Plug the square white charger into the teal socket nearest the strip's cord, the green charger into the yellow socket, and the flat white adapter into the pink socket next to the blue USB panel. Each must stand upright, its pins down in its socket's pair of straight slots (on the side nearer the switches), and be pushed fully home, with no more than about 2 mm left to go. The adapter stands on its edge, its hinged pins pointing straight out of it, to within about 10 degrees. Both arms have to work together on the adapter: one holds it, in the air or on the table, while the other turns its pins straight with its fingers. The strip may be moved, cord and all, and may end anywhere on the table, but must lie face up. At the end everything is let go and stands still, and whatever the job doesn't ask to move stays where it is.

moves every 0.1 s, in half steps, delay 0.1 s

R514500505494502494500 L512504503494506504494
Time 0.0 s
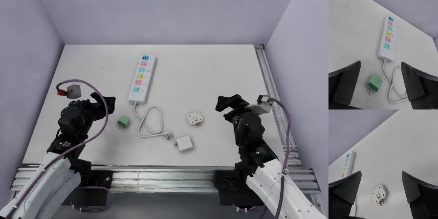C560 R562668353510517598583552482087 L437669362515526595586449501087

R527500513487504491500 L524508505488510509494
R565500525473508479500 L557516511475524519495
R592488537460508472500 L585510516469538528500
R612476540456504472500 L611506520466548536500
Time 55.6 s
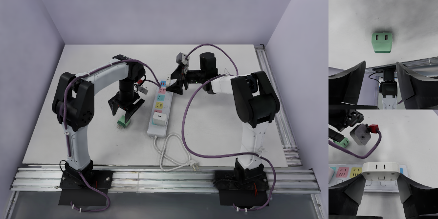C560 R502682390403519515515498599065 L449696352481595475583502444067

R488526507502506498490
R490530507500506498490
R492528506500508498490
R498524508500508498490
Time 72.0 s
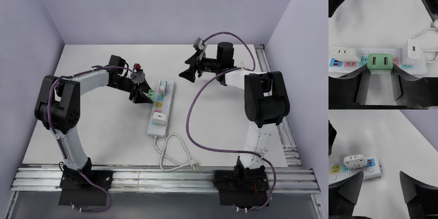C560 R520674405409520538538497593078 L487682370594533486486497401041

hold
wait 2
L508512502502500500490
L514520503
L520528501
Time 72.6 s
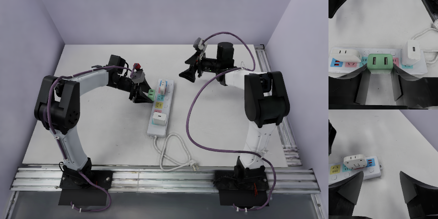C560 R520674405409520538538497593078 L488682371594532487487497401041

L518528497
L516532497500500502490
L512534499
L512538499
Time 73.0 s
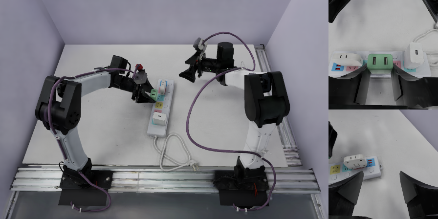C560 R520674405409520538538497593078 L490682371594531487486500401041

L514540499498500502490
L514542499
L512546499
L508546498496500504490
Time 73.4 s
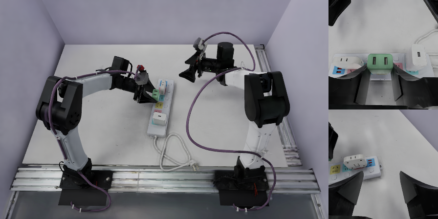C560 R520674405409520538538497593078 L492682371595530487486503401041

L504546498494498506490
L502544498494498506490
L500542496492498506490
L500542496492498506490
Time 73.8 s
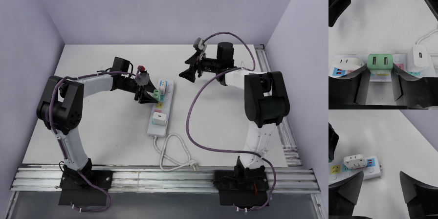C560 R520674405409520538538497593078 L493683371595529487486503401041

L500542496492498506490
L500538496492500506490
L500526500496500506490
L500512502
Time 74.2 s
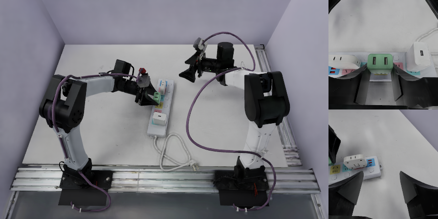C560 R520674405409520538538497593078 L493688370594531486485499401041

hold
L500496502
L500494502
L500494502
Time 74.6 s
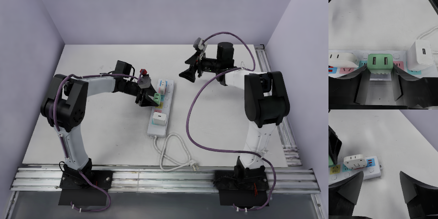C560 R520674405409520538538497593078 L493689370594532486486499401041

L500492502
L500492504
L502492504
L502492504
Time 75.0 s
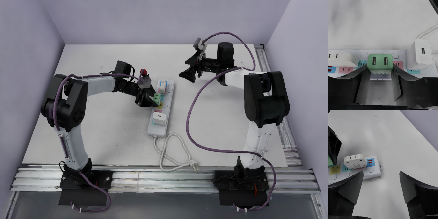C560 R520674405409520538538497593078 L493689370594532486485499401041

L500494502
L500496502
L500496502
L508500500
L514506499
L520510499
L520512499
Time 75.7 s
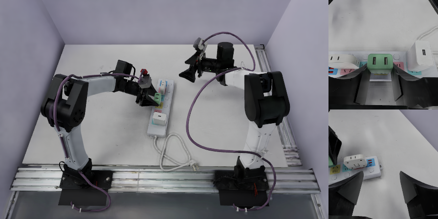C560 R520674405409520538538497593078 L494688370594532486485500401041

L514516499
L506522500
L502528498494496502490
L498534496494496502490
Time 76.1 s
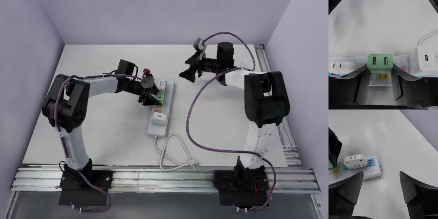C560 R520674405409520538538497593078 L497687371594531486485503401041

L498540494492498502490
L498540492492498502490
L498538492492498502490
L497530490494498502490
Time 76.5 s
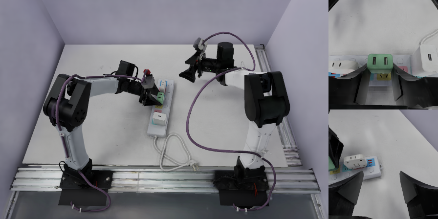C560 R520674405409520537538497593078 L497689371594531487485502401041

L497528490494498502490
L495526490494498502490
L495526490494498502490
L495526490492498502490
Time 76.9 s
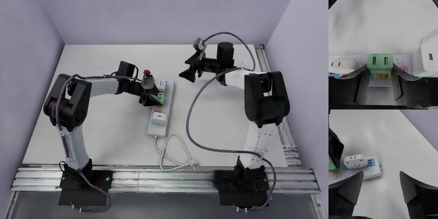C560 R520674405409520537538497593078 L497690371594531487485503401041

L495524490492498502490
L498522492494498502490
L498514496
L500508498
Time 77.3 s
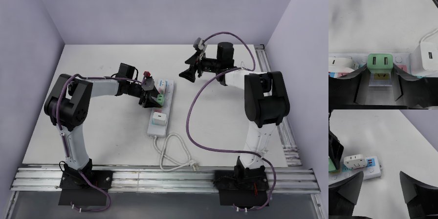C560 R520674405409520537538497593078 L496692370594531487486501401041

L498508498
L498508498
L498508498
L498508498
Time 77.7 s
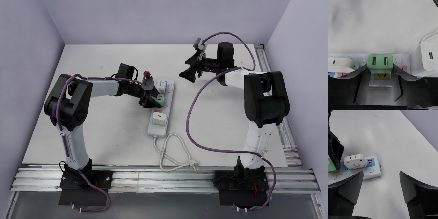C560 R520674405409520537538497593078 L497692370594531487486501401041

L498508498
L498508498
L498508498
L498508498
L498508498
L500504498
L500502498
L500502494
L500502492
L500502492
L500502492
L500506492
L498510494
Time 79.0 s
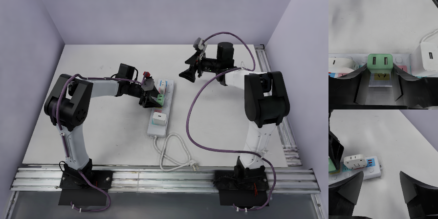C560 R520674405409520537538497593078 L497692370594530487486501401041

L498510494
L498510494
L498508492
L498508494
L498508494496500504490
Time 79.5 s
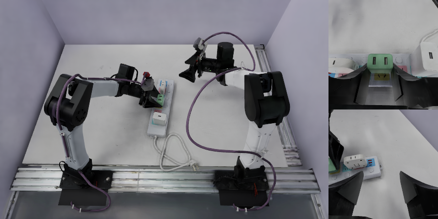C560 R520674405409520537538497593078 L497692370594530487486502401041

L498508494496500504490
L498510494496500504490
L498508494496500504490
L498508496
L500508496
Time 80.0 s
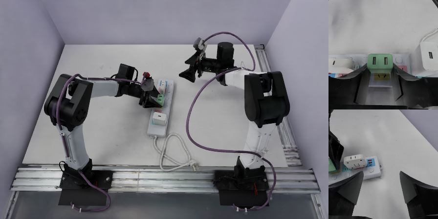C560 R520674405409520537538497593078 L497692370595530487485503401041

L500506496496498504490
L500506496494498504490
L500506496494498504490
L500506496
L500506496
L500506496
L500506496
L500506496
L500488496
L500470496
L500458496
L498448494
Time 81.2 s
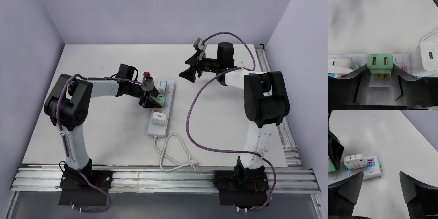C560 R520674405409520537538497593078 L497692370594532487486501401041

L498450498
L502438504506502492490
L507432510509504487490
L509432512511504487490
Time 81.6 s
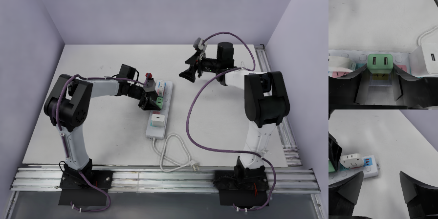C560 R520674405409520537538497593078 L495694368592537486487494401041

L489430519513504485490
L467430522513502485490
L451432527513502485490
L445432527511502483490
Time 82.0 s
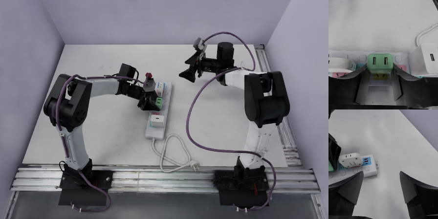C560 R520674405409520537538497593078 L492694367591538485487492401041

L457430528513502481490
L479434523515504481490
L497438518517506479490
L511440517517504479490
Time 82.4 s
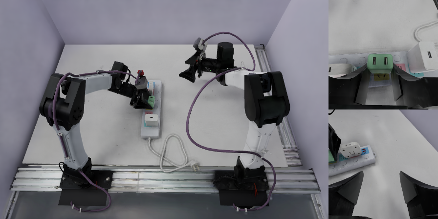C560 R520674405409520537538497593078 L486693368591540485488491401041

L517444519517504479490
L525448519515502479490
L531452518517502479490
L535456518517502479490
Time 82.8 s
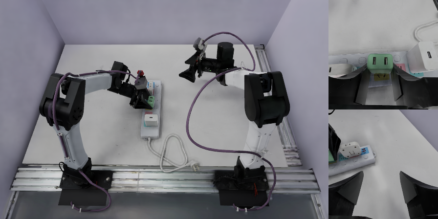C560 R520674405409520537538497593078 L486693369591539486489490401041

L533454516517504479490
L531454516517504479490
L529456517517504481490
L531460514517504481490
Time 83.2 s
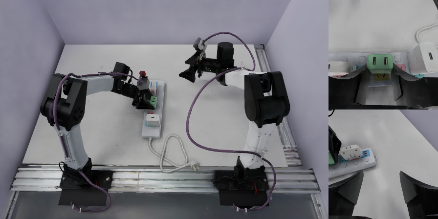C560 R520674405409520537538497593078 L489694369591538486489491401041

L533462514517504481490
L529462515517504483490
L523460515515504483490
L519458517515504483490
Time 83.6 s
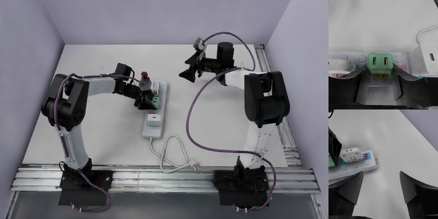C560 R520674405409520537538497593078 L491694368592538486488492401041

L517460517515504483490
L515460515515504483490
L515460515515504483490
L515462513513504485490
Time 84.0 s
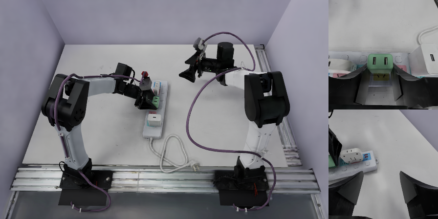C560 R520674405409520537538497593078 L491694369592537487489492401041

L513462513513504485490
L511466511511504487490
L506472508509504489490
L504478506508502494490
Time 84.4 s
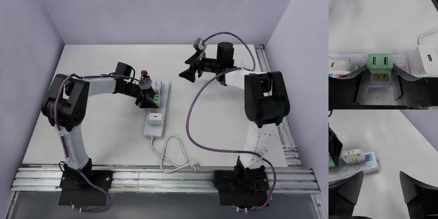C560 R520674405409520537538497593078 L493691370594533486487497401041

L500486504
L498496504
L498502502
L496506502
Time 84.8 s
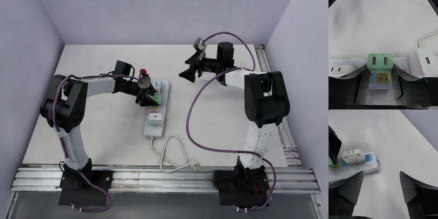C560 R520674405409520537538497593078 L493688370594531487486500401041

L496506502
L498506500
L498506500
L498506500
L498506502
L498506502
L498506502
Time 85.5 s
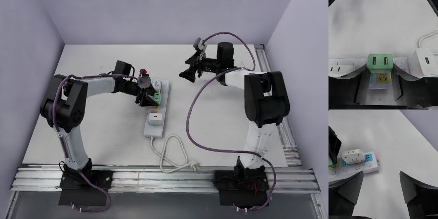C560 R520674405409520537538497593078 L493688370594531486486499401041

L498506502
L498506502
L488504503
L482502503500496502490
L478500503
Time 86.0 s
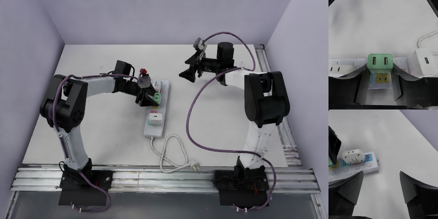C560 R520674405409520537538497593078 L493688370594531486486498401041

L476498503
L474496503502496502490
L478494501
L484496497504496502490
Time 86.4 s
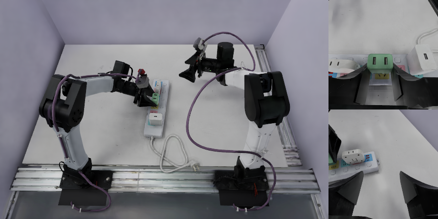C560 R520674405409520537538497593078 L491689370594532487487497401041

L486496493504496502490
L488498493
L488500495
L490504497
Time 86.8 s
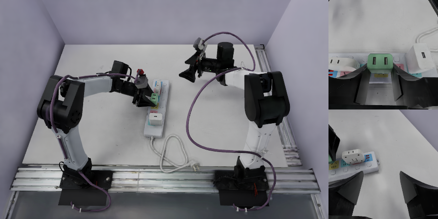C560 R520674405409520537538497593078 L490688369594533488488498401041

L490504499
L490504499
L490502499
L492502498
L496498500
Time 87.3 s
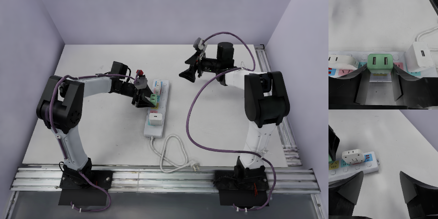C560 R520674405409520537538497593078 L489689369594533489489497401041

L500496502
hold
hold
hold
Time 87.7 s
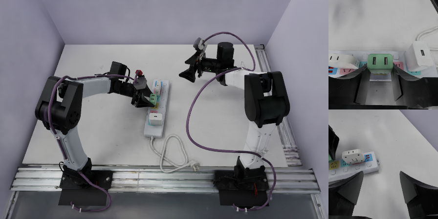C560 R520674405409520537538497593078 L489689369594533489489499401041

hold
L506504500
L512510499
L516514499498500498490
L516518499
L516518497
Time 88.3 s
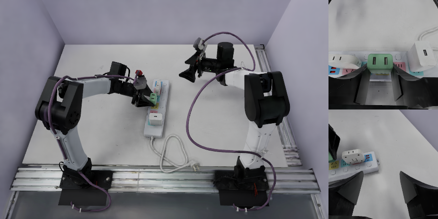C560 R520674405409520537538497593078 L489689370594533491490501401041

L514520495494500500490
L512524491492502500490
L509530489492502500490
L509532489492502500490
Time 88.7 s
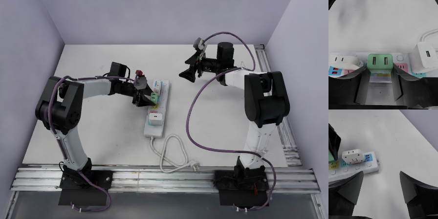C560 R520674405409520537538497593078 L490689371595531492491504401041

L509534487490502503490
L509534489490502503490
L509532489488502503490
L509532489488502503490
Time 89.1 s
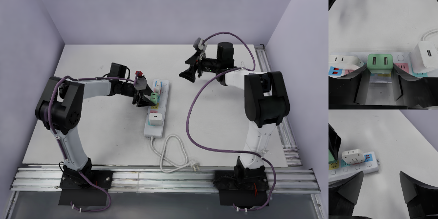C560 R520674405409520537538497593078 L490689371595531493491505401041

L509532487488502503490
L509530487488502503490
L507530486488502503490
L507528488488502503490
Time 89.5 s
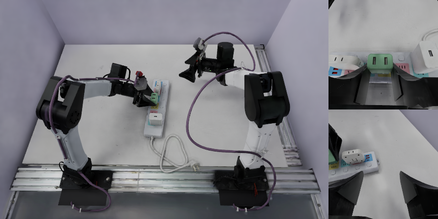C560 R520674405409520537538497593078 L490691371595531492490503400041

L504516492492502502490
L502512494494500502490
L500512494
L500512494
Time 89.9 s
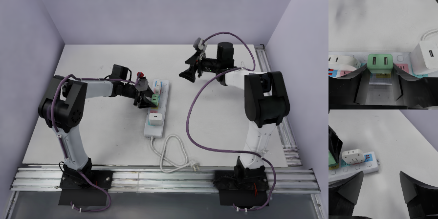C560 R520674405409520537538497593078 L491692371595531491490502401041

L500512494
L500510496
L498510496
L498510496
L498510496
L500510496
L498510496
L498510496
L498492496
L498474496
L500462496
L498450498
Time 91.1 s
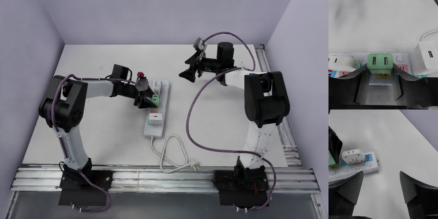C560 R520674405409520537538497593078 L491692370595531490490500401041

L496452500
L496452502
L496452506508500498490
L499452510510500495490
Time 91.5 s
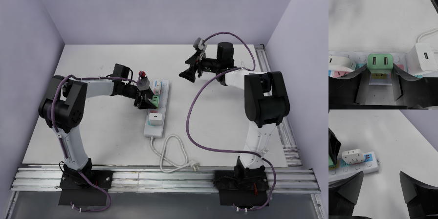C560 R520674405409520537538497593078 L491692368594533488490494401041

L479452513510500495490
L459450516512500493490
L445450519514500493490
L441450521516500491490
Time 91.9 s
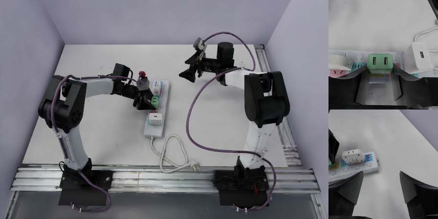C560 R520674405409520537538497593078 L488692368593535487489491401041

L457450518515502489490
L479450511517504487490
L495450510515504487490
L505456510515504485490
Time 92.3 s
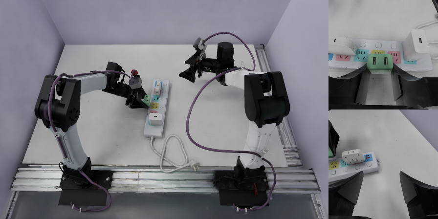C560 R520674405409520537538497593078 L482691369592537488491492401041

L511458513515502485490
L519462513515502485490
L525466513515502485490
L528470509515502485490
